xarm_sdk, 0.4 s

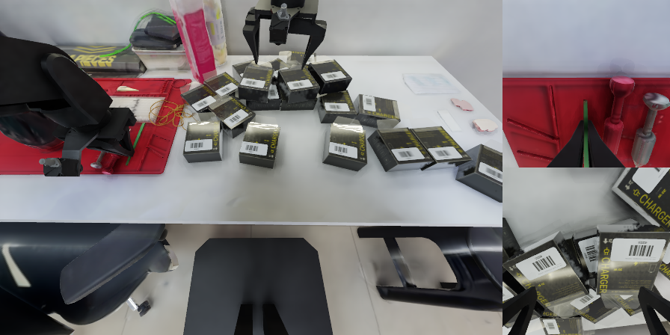R 596 -40 110, 2 -1 -100, 23 97 -1, 99. L 421 291 16, 0 2 -100, 0 100 2, 4. Base. Camera 220 24 299, 49 0 -87, 0 -100 0
right.set_servo_cartesian([596.1, -40.2, 109.6, -179.6, 1.2, 166.5])
right.set_gripper_position(842)
left.set_servo_cartesian([420.6, 291.3, 15.7, 178.9, 0.2, -179.9])
left.set_gripper_position(31)
base.move(0.0, 0.0, 0.0)

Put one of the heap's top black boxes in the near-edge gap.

right.set_servo_cartesian([598.8, -8.0, 99.2, -179.4, -0.8, 166.1])
right.set_gripper_position(847)
left.set_servo_cartesian([413.1, 291.2, 21.4, 179.4, -1.5, -179.9])
left.set_gripper_position(147)
